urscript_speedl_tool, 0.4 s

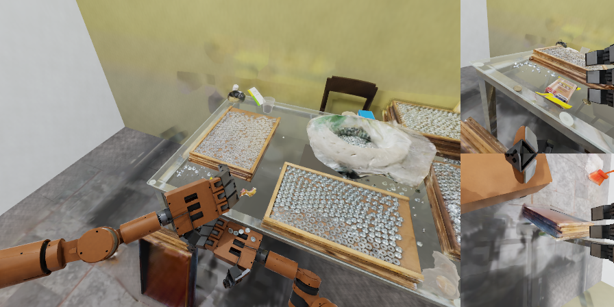R -31 823 307, 3 99 -13, 24 -13 -96, 114, tips -129 -30 147, -226 -161 108, -203 -193 105, -176 -221 95. L -110 634 444, -47 66 58, 35 -47 81, 115, tips -132 40 142, -208 171 108, -183 201 107, -152 224 100. Base. Camera 649, 0 67 74, 100 0 0

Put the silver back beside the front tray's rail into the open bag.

speedl(in_tool([0.000, 0.000, 0.000, 0.00, 0.00, 0.00]), a=5) # right
rq_move(0) # right
set_thumb([0.000, 0.000, 0.000]) # right
set_index([0.000, 0.000, 0.000]) # right
set_middle([0.000, 0.000, 0.000]) # right
set_ring([0.000, 0.000, 0.000]) # right
speedl(in_tool([0.001, 0.005, 0.002, -0.01, 0.01, -0.01]), a=5) # left
rq_move(14) # left
set_thumb([0.000, 0.000, 0.000]) # left
set_index([0.000, 0.000, 0.000]) # left
set_middle([0.000, 0.000, 0.000]) # left
set_ring([0.000, 0.000, 0.000]) # left
set_base([0.000, 0.000, 0.000])
